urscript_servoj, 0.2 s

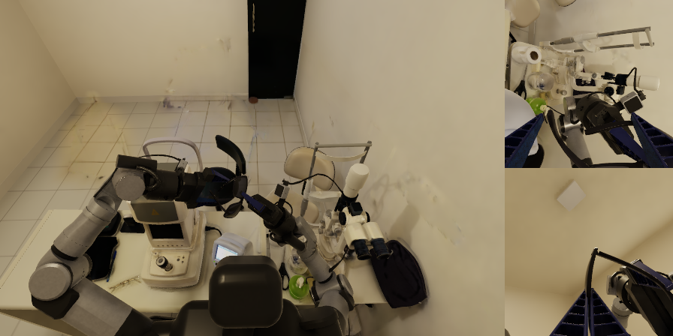R joints -41 -30 14 -116 0 -33 31, 332 -21 605, 4 54 84, 76 53 -37, 5. L joints 48 133 94 -91 152 60 35, 396 55 538, 32 -80 -52, 13 -50 85, 102. Camera -102 -40 1178, 68 -1 -73, -3 -100 -1
servoj([-0.7187, -0.5196, 0.2427, -2.0166, -0.0025, -0.5805, 0.5420]) # right
rq_move(243) # right
servoj([0.8424, 2.3126, 1.6421, -1.5915, 2.6551, 1.0543, 0.6070]) # left
rq_move(3) # left

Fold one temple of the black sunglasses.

rq_move(255) # right
servoj([0.8289, 2.2936, 1.6385, -1.6331, 2.6609, 1.0394, 0.5459]) # left
rq_move(0) # left
